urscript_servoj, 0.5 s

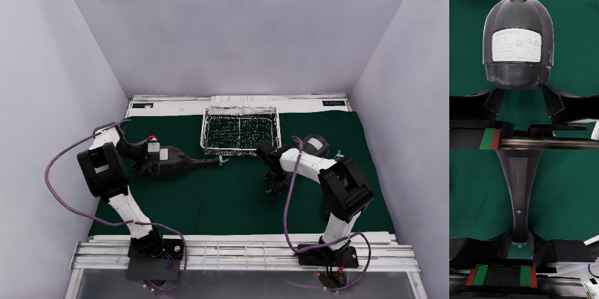R joints 36 103 63 -50 15 82, 252 -135 18, 15 -21 -97, -72 -69 4, 40. L joints 26 111 79 -71 38 110, 321 376 59, 11 -63 -77, -98 -18 0, 86. Camera -172 13 964, 54 6 -84, 5 -100 -4
servoj([0.6308, 1.7959, 1.1070, -0.8757, 0.2581, 1.4288]) # right
rq_move(138) # right
servoj([0.4579, 1.9450, 1.3867, -1.2369, 0.6567, 1.9196]) # left
rq_move(1) # left

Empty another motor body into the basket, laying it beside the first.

servoj([0.7989, 1.9768, 1.4102, -1.0801, 0.2089, 1.8410]) # right
rq_move(255) # right
servoj([0.4578, 1.9450, 1.3867, -1.2379, 0.6567, 1.9196]) # left
